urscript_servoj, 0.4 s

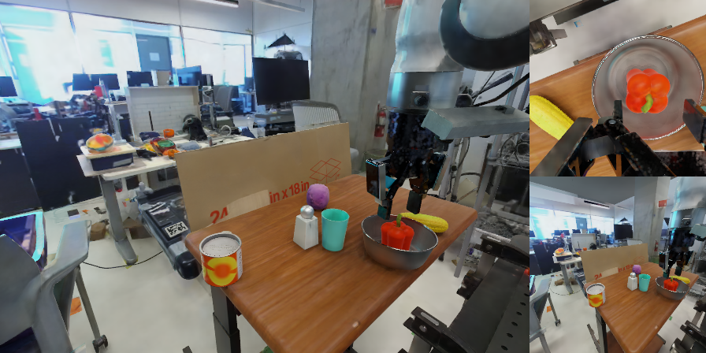R joints -4 12 5 -146 -6 158 23, 457 18 86, 1 0 -100, 29 96 0, 58. Camera 266 426 293, 77 -54 -34, -57 -82 -1
servoj([-0.0679, 0.2145, 0.0942, -2.5464, -0.1018, 2.7639, 0.4078])
rq_move(85)

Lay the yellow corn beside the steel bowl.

servoj([-0.1703, 0.0847, 0.1071, -2.5453, -0.0338, 2.6336, -0.0741])
rq_move(101)
